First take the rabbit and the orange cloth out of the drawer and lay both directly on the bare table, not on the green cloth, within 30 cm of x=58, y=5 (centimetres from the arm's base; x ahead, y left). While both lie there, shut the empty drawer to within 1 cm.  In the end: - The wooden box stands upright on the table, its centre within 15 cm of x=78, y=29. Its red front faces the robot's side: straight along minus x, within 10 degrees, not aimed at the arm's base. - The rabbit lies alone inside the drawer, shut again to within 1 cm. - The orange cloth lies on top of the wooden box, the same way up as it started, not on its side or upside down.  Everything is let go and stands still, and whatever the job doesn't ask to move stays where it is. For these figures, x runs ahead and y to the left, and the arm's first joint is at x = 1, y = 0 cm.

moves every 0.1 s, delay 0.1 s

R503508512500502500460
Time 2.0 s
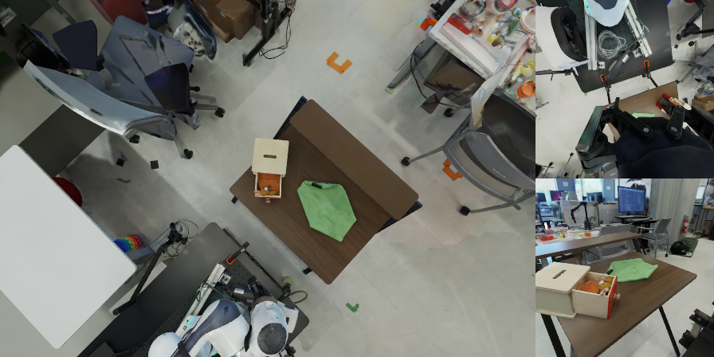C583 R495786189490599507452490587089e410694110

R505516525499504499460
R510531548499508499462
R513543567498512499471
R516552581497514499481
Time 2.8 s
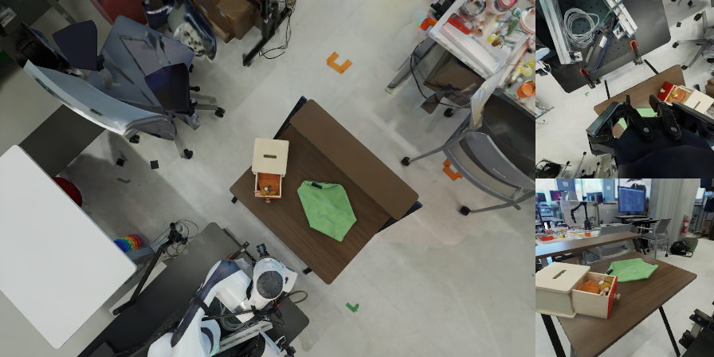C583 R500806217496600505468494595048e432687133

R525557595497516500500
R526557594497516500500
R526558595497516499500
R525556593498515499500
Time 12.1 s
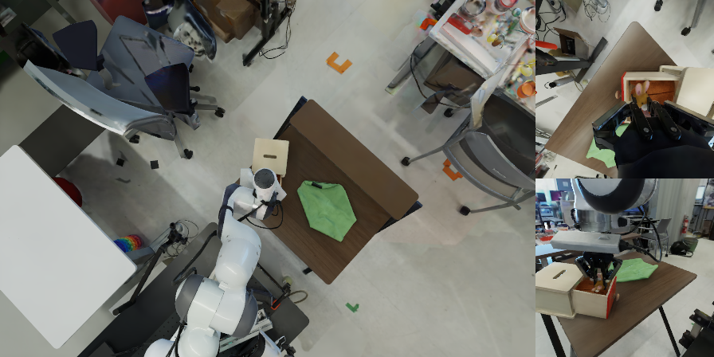C583 R499859283501600500505500600025e468722193

R523446459500487502490
R539461436499479502490
R549476418499474503490
R553487408499471503490
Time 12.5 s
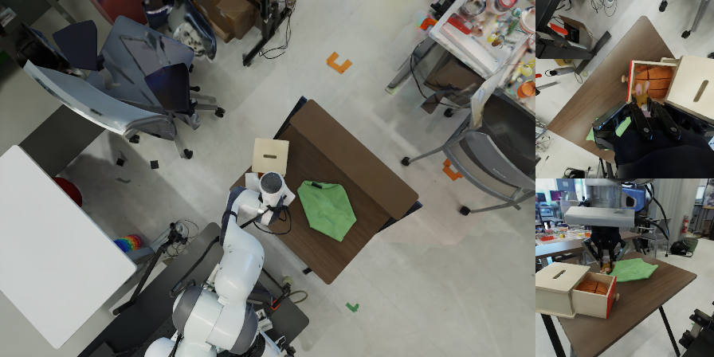C583 R509848276503600500493500600025e469716186

R553493408500469503490
R550494411501468502490
R548493415501468502490
R547495418502466502490
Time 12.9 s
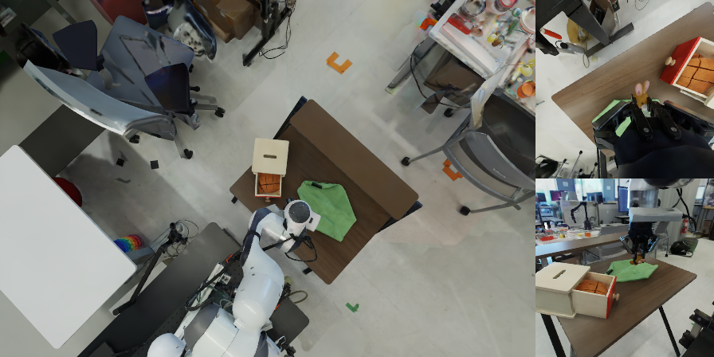C583 R529849251501600498465502594025e477711175

R547497420502465501490
R538515434502472501490
R528532447502479500490
R512546470502486500490
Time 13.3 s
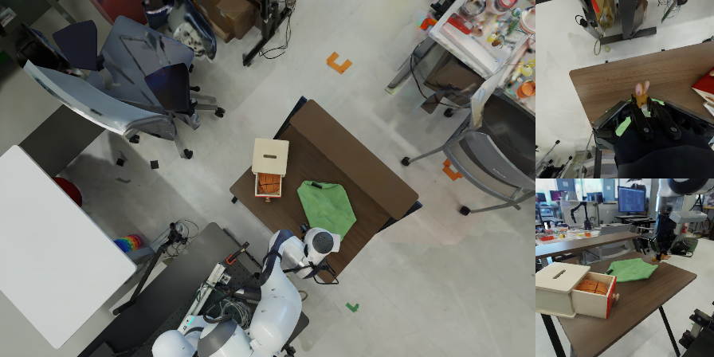C583 R546852228500600498440501580025e484711166

R501555488502491500490
R496549498501494500490
R498539501501496500490
R503526502501497499490
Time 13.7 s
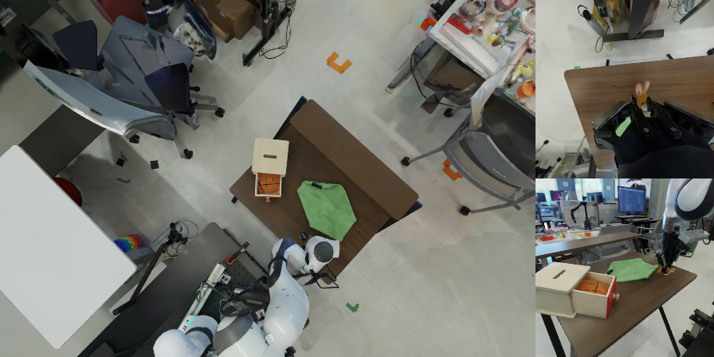C583 R546869223499600499434500575025e491718167

R507517502
R508507501
R507500500
R506495500501498499525
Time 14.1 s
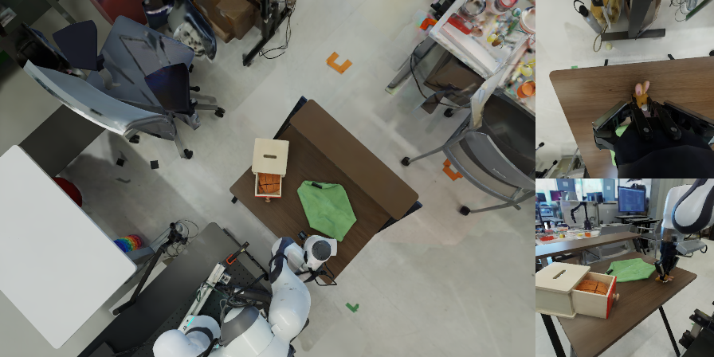C583 R546876223499600499433500574025e494723170

R505493499501498499525
R504493499501498499525
R504494498500498499518
R503494498500498499510
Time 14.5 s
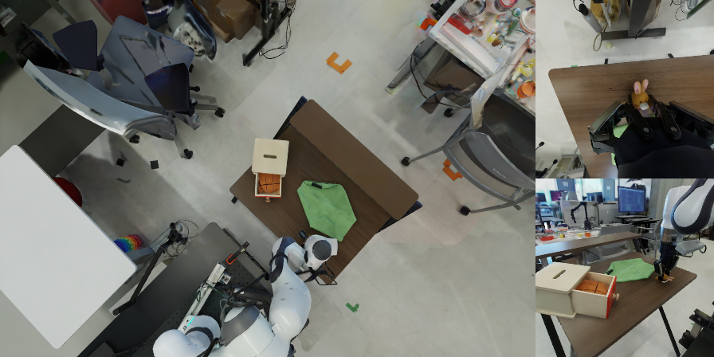C583 R546876224499600500433500574045e494724170

R502494497
R501495498
R500495498
R499496498
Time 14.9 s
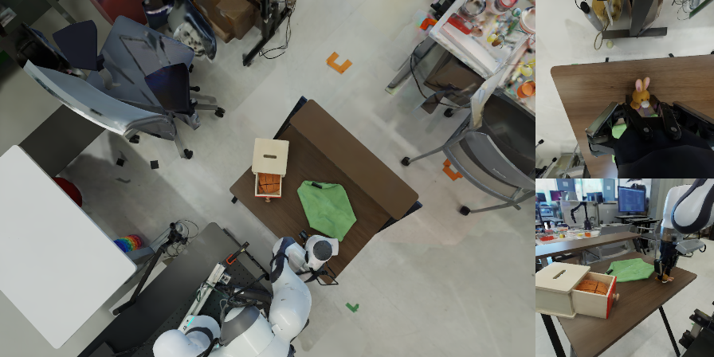C583 R547876223500600500432500573050e494724170

R498497498
R497499498
R496500497
R496500497
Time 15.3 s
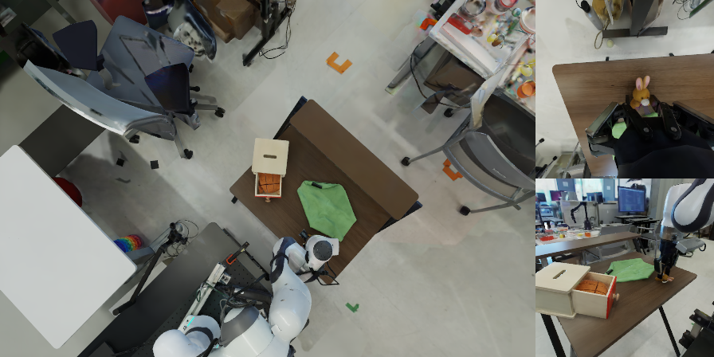C583 R548875224500600500432500573050e494723169

R498500498
hold
hold
hold
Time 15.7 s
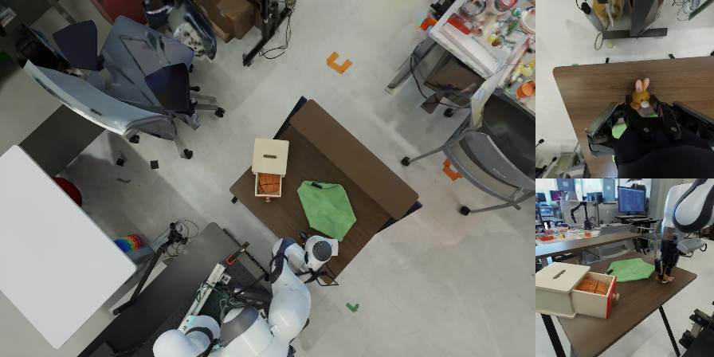C583 R547875223500600500432500573050e493722169

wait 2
R500486500
R500471500
R498445501
R495424502
R479423521500494502500
R464431539501487502500
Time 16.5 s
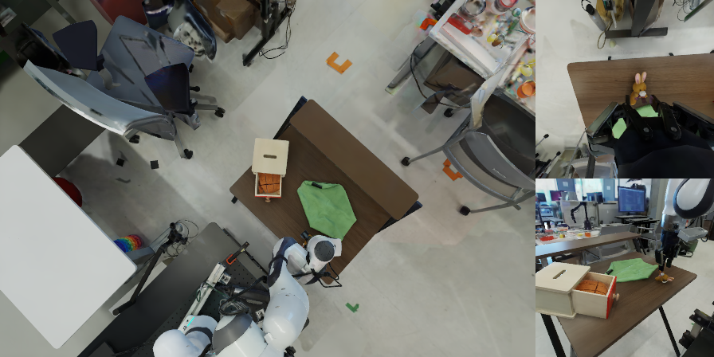C583 R549862224502600499431502572050e489716167

R448458559501481503509
R439484571500477503509
R436502577500474503507
R440511581499473503500
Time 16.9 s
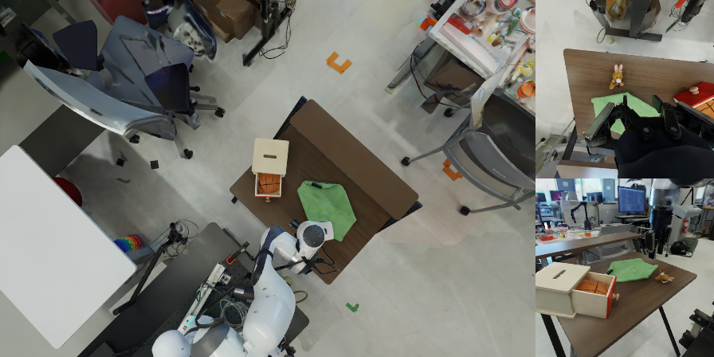C583 R535847240502600500419502558059e479708167

R447513583499473502500
R452513586500473502500
R456514585500474502500
R458514583500475502500
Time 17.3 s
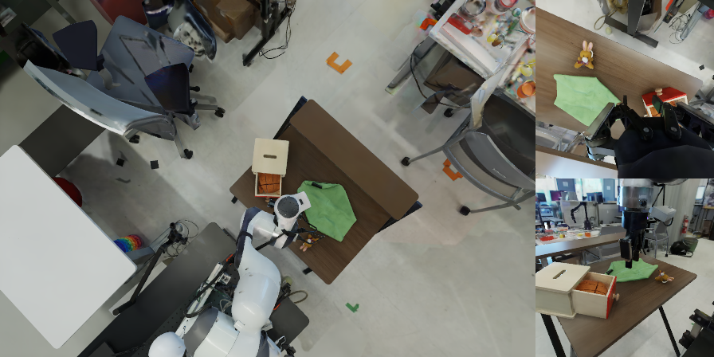C583 R516848262502600500406502533059e476712176

R465514574499478502500
R470513566499481502500
R480512551499486502500
R488511540500490502500
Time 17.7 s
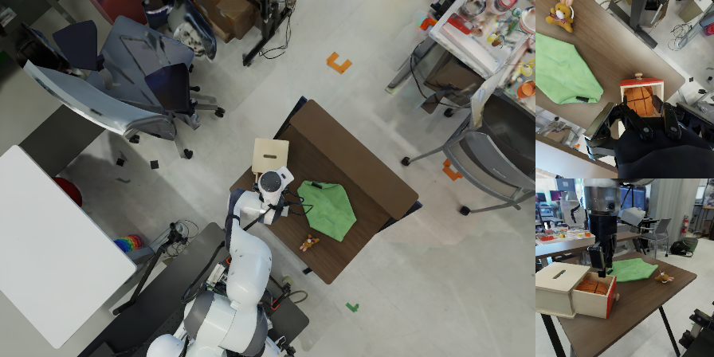C583 R503849281502600500401502511059e475719185

R496510527500494502500
R501508518500497502500
R502507512
R502506509
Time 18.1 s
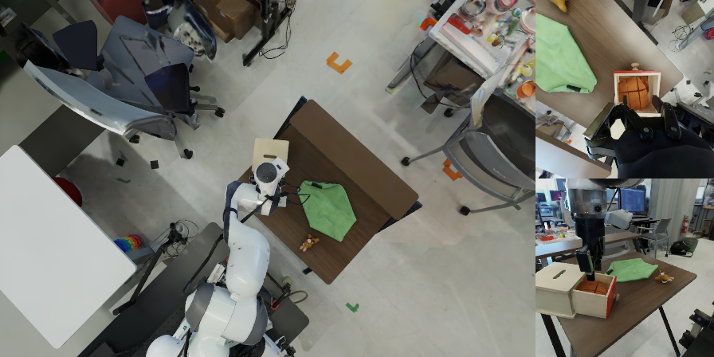C583 R501851288502600500400502505059e475723189

R501505508
R500505508
R500504506
R500502504
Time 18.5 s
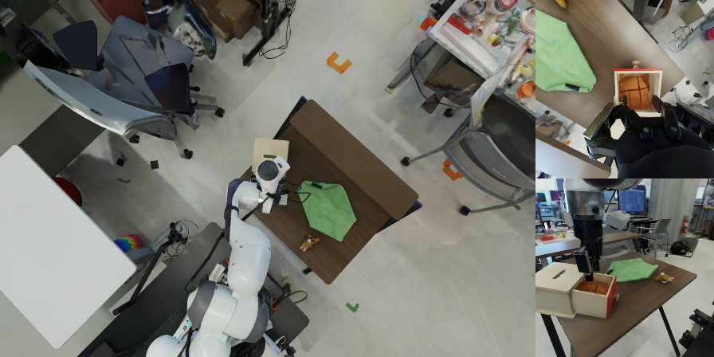C583 R501852289501600500400501504059e475725190

hold
hold
R500498498
R499498498
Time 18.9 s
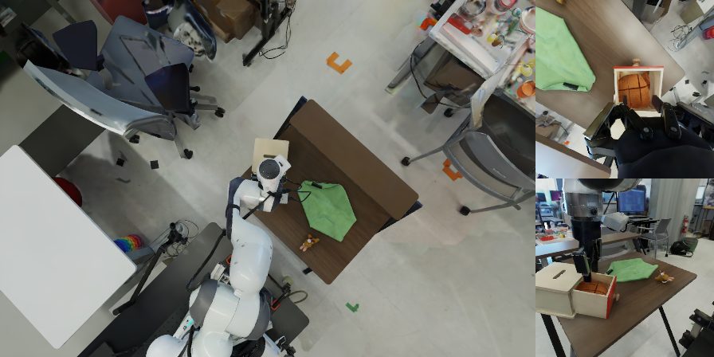C583 R502852290500600500400500505059e476726191

R499499498
R499499498
R499499498
R499499498
R499499498
R499499498
R499499498
R499499498
R499499498
R499499498
R499499498
R500498498
R500498499
hold
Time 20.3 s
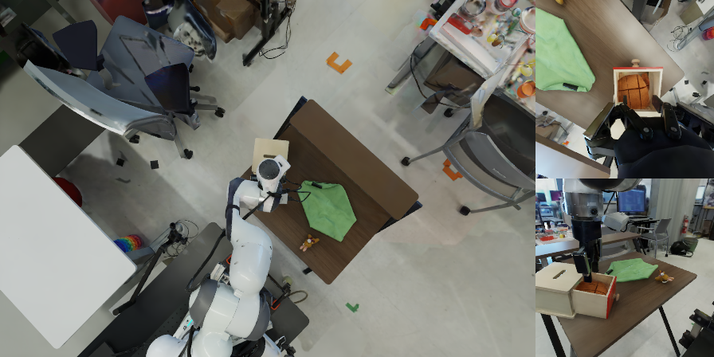C583 R501852290500600500400500504059e476726191

hold
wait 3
R500505503504500501500
R500509506509500503500
R500514509512500504500
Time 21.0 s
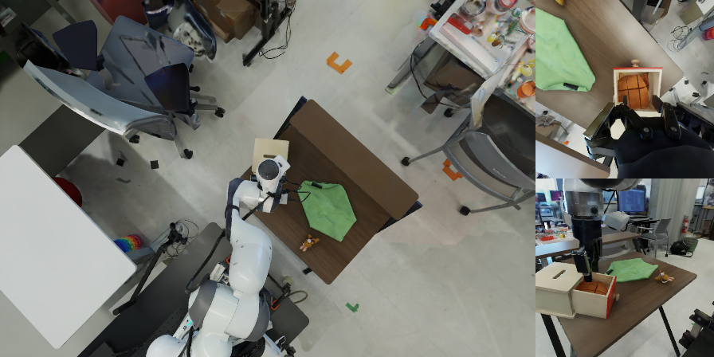C583 R501852290500600501400500504059e476725190

R499517509514499506500
R498523512512497508500
R496527516511496510500
R496528516508496509500
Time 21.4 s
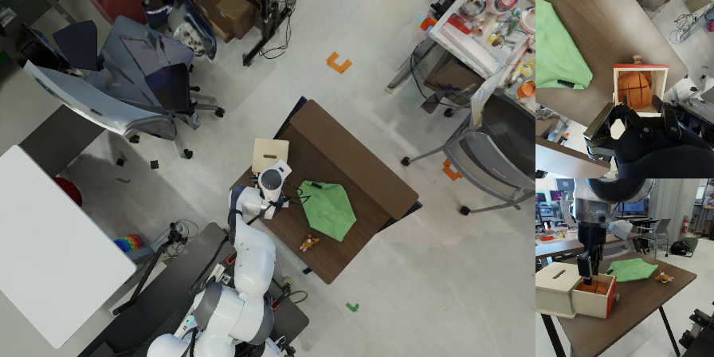C583 R502856291497599510400497502059e479726189

R496527517507497508500
R498524517505498506500
R498521517505499504500
R499520516504500503500
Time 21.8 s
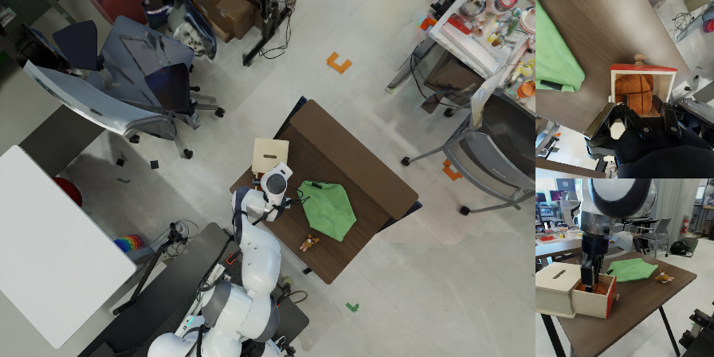C583 R501863291492599513400492499059e483731189

R499520515504501503500
R500521514503501503500
R499525512503500503500
R498524511503500503500
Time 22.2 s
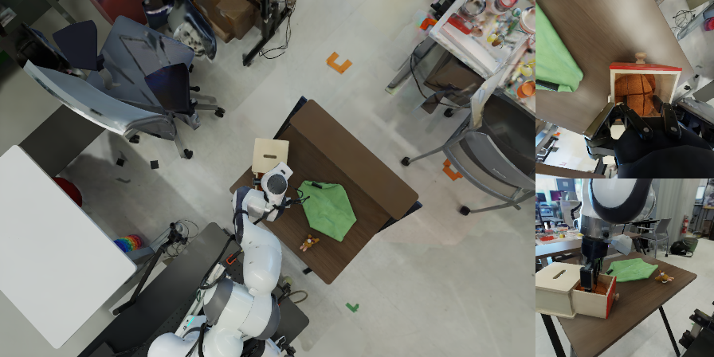C583 R501864292492599514400492499059e483733190

R498524511503500503500
R497523509502500503500
R497523509502500503500
R497523508502500503460
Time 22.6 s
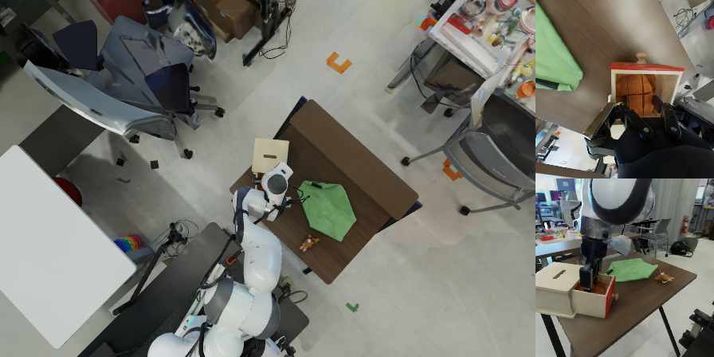C583 R501865293492598515400492499059e484733190

R497523508502500503460
R496523508502500503460
R494524506501500503460
R492525506501500503462
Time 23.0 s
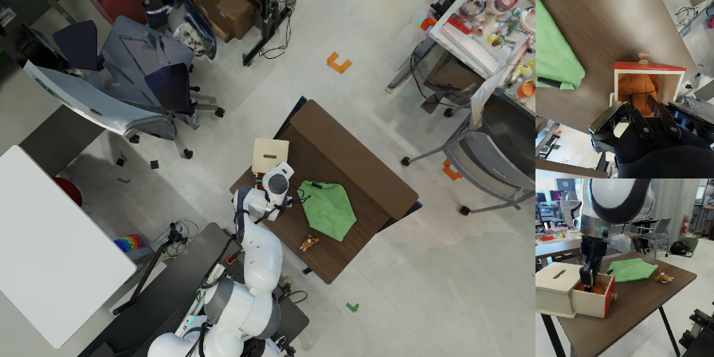C583 R502864293492598516400492499034e484733190

R491526505501500503471
R491526505501500503472
R492526505501500503472
R492526505501500503490
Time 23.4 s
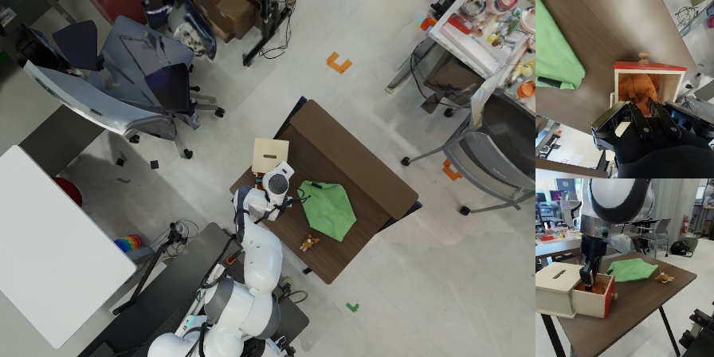C583 R502864294492598516400492499028e484733190

R492526505501500503490
R492526505501500503490
R492526505501500503490
R492526505501500503490
R492526505501500503490
R492526505501500503490
R492526505501500503490
R492526505501500503490
R492526505501500503490
R492526505501500503490
R492526505501500503490
R493521499501500503490
R494517493501500503490
R495511490501500503490
R495505486500501503490
R496498489500502503490
R497490494500503503490
R497486497497503503490
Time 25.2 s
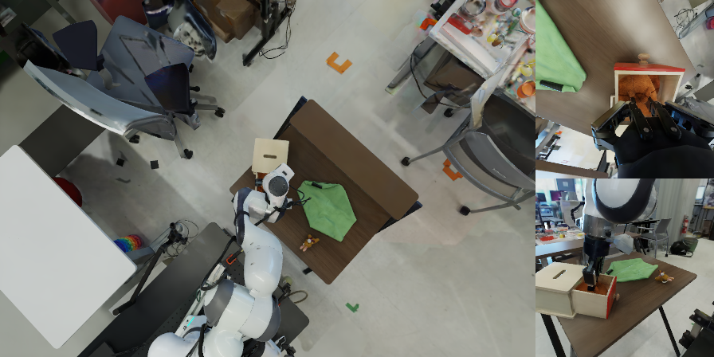C583 R502864291492598516400492499028e484732189

R498482498493503503490
R498480499490502503490
R500479502488503503490
R500481504487503503477
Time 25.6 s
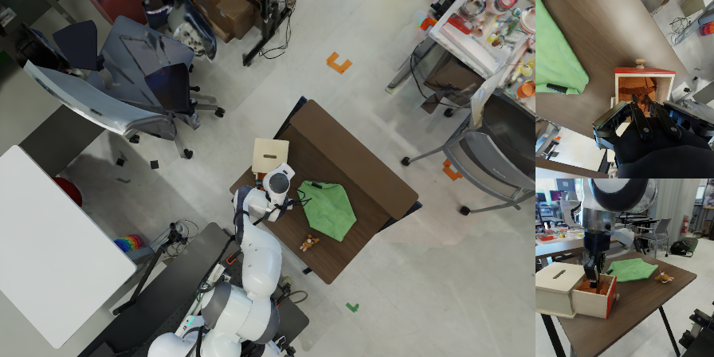C583 R502860289491599509400491500023e482729188

R500484505486502502477
R500486506485502502477
R501488507485502502490
R501491508485502502490
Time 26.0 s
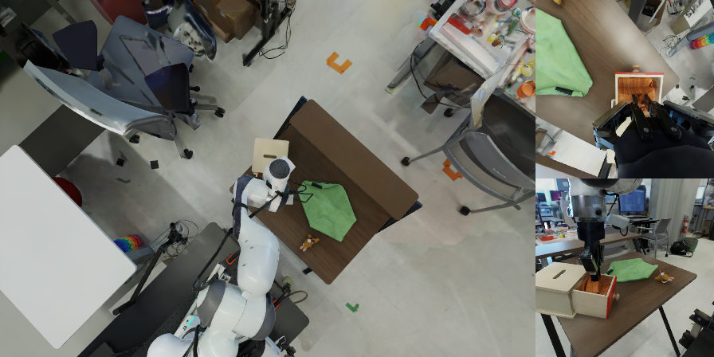C583 R502853287491599494400491501023e480729191

R501494508485501502490
R502493506489502502490
R502490504492502502490
R502485499496502502490
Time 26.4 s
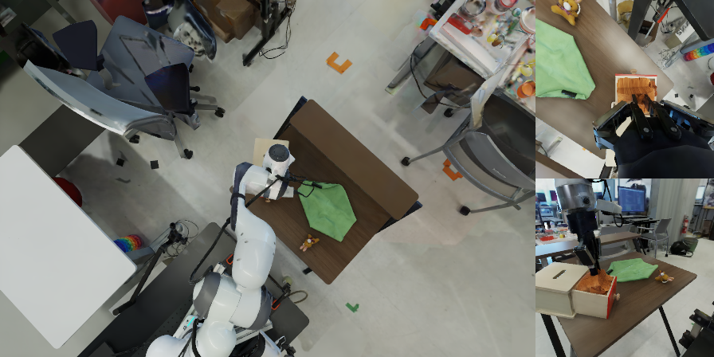C583 R502848287491598480400491501023e477732194

R503479494499502501490
R503471488503503500490
R502463480505503499490
R500465478506503499490
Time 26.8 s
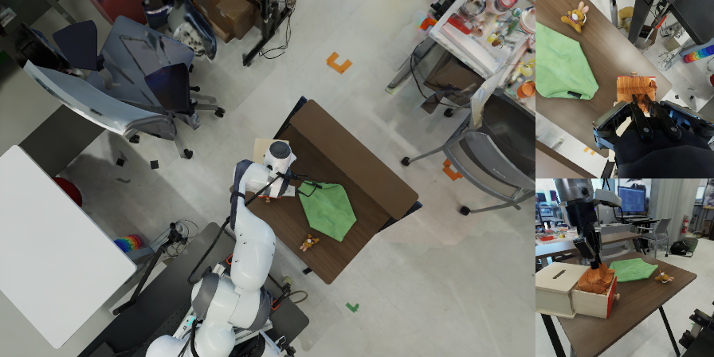C583 R503842285492597479400492502023e476730193

R497470479506502500490
R494482485505502501490
R492492492504501502490
R492499497503501502490
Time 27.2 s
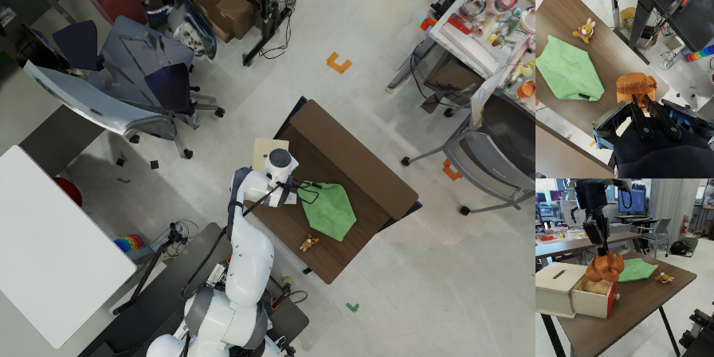C583 R505833280495598482400495503023e475720187

R493503502503501503490
R494503504503501503490
R495502505503501503490
R497500504502501502490
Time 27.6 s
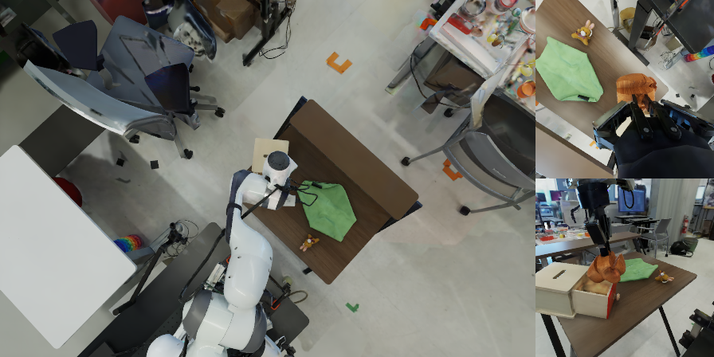C583 R504833279494598482400495503023e474719186

R498500503
R499500502
hold
hold
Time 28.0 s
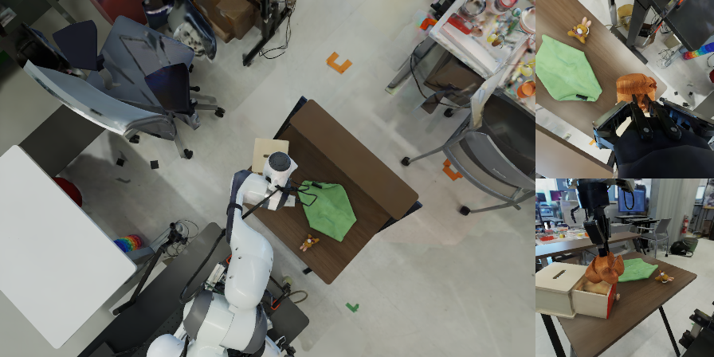C583 R503833280493598484400493504023e474718186

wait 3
R507502489504503498490
R513504477507507496490
R524506454512513492490
R533506434515519489490
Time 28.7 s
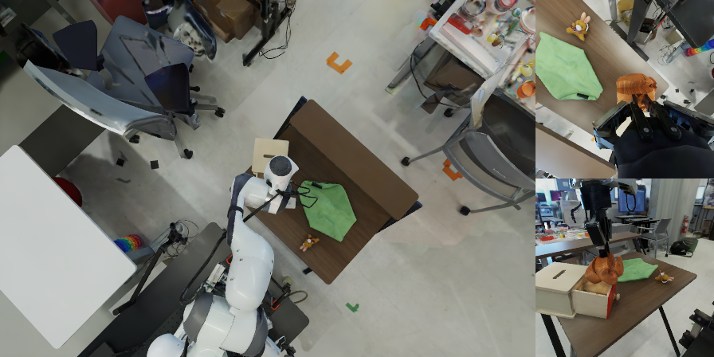C583 R505835279494599490400494506023e475716183

R537507419518523486490
R536508411520526485490
R526518421517522487490
R516528433512517490490
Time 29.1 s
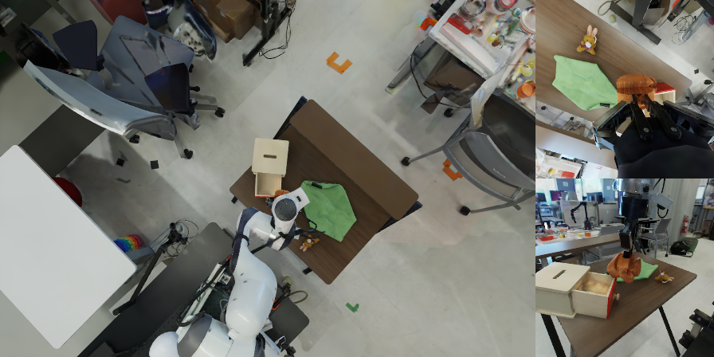C583 R519840260505599510404503526023e474706171

R505539459506510494490
R499547481503505497490
R498544498501502498490
R500541507
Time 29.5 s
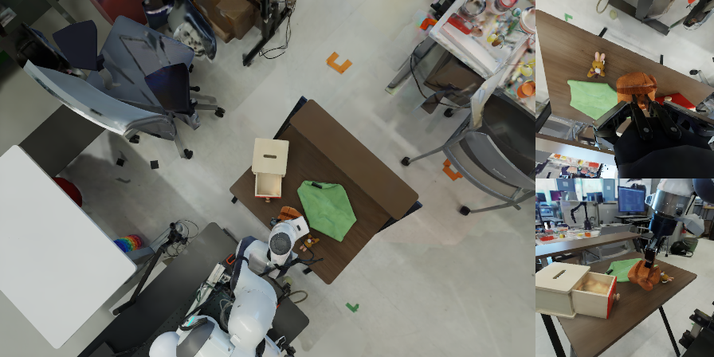C583 R521851245513598516407506537023e473705168

R504535510
R509530511
R516522512
R520517513
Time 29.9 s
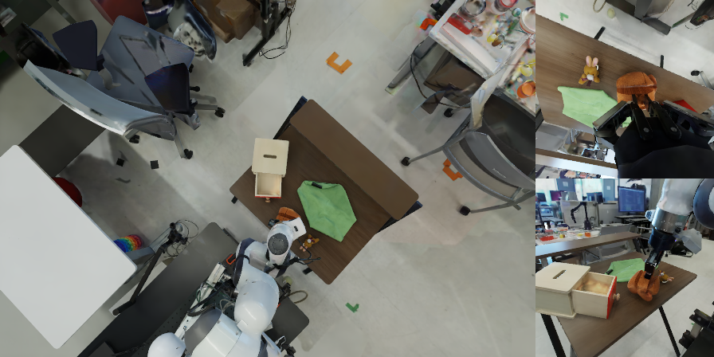C583 R520860245512598516407505538023e476710173

R517511512
R513509510
R509508507499499499540
R507508505499499499540
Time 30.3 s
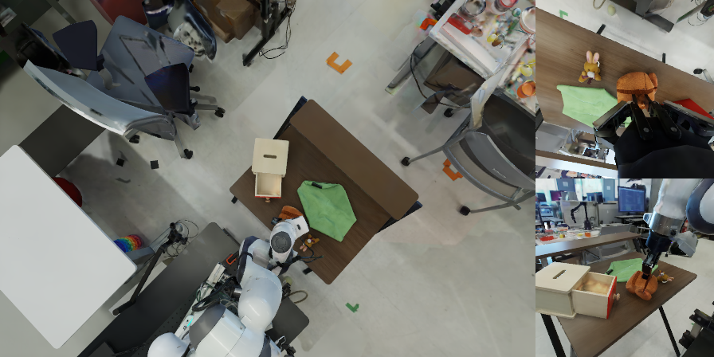C583 R523862246513598517408506538023e478712175

R507507505499499499540
R506506505499499499540
R506505505499500499540
R504504503499500499540
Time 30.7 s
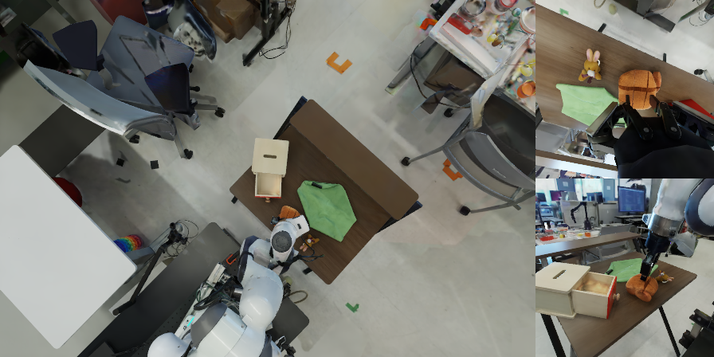C583 R524862247514598517407506537053e479713176

R502503502499501500531
R500501501499501500522
R499499500499500500514
R498498499499500500505
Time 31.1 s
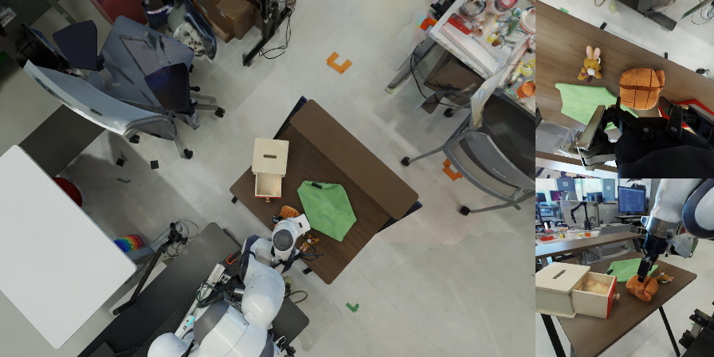C583 R525864248514598517408507538086e480715177

R498498499
R499498498
R499498498
R500498498
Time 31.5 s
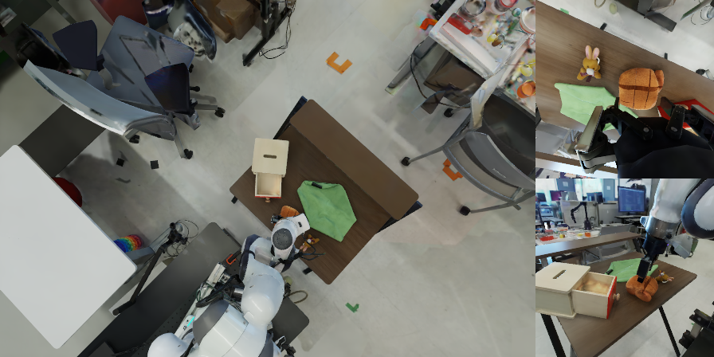C583 R525864248514598516408507537089e480715177

R500498498
R499498499
R499498499
R499498499
R499498499
R499498499
R499499499
R498500498
R498500498
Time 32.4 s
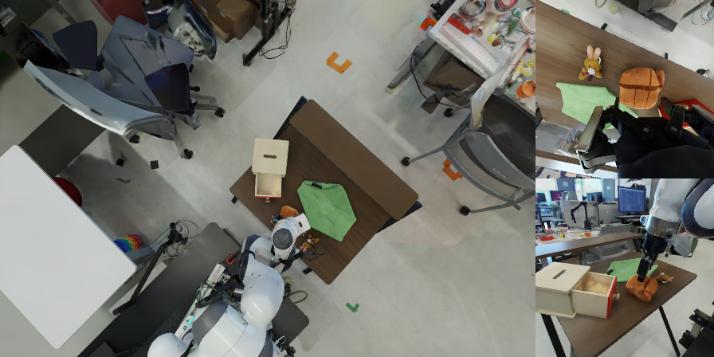C583 R525863248514598516408507537089e479714177

R498500499
hold
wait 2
R499487500
R499474500
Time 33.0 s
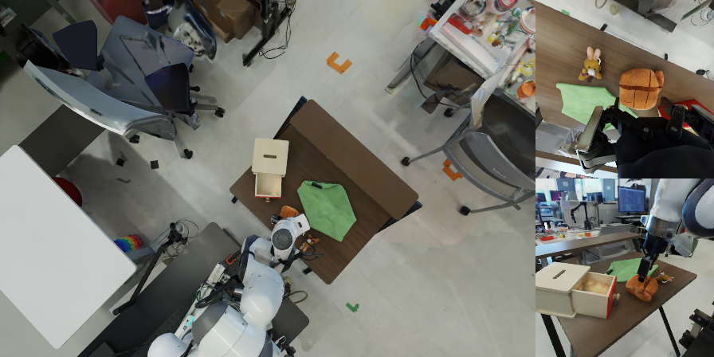C583 R525863248514598516408507537089e479714176

R487470510505494505500
R475470519509489510500
R462485528514482515461
R456500533517478518461
